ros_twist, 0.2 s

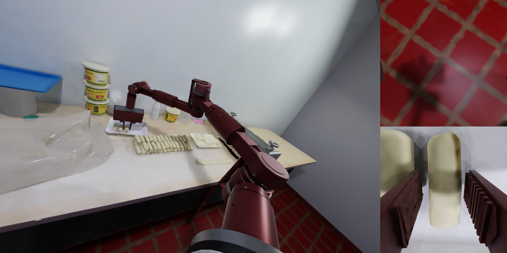R 774 -605 32, 18 -17 -97, -67 -74 0, 30. L 459 420 -392, 49 2 -87, 2 -100 -1, 92. Base. Head -64 40. Camera 199 -44 555, 26 -86 -44, -84 -42 33

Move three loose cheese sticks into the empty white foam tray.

right_twist: {linear: {x: -0.002, y: -0.004, z: -0.001}, angular: {x: 0.00, y: 0.00, z: 0.00}}
right_gripper: {position: 0.028}
left_twist: {linear: {x: 0.000, y: 0.000, z: 0.000}, angular: {x: 0.00, y: 0.00, z: 0.00}}
left_gripper: {position: 0.091}
cmd_vel: {linear: {x: 0.000, y: 0.000}, angular: {z: 0.00}}
head: {pan: 0.00, tilt: 0.00}
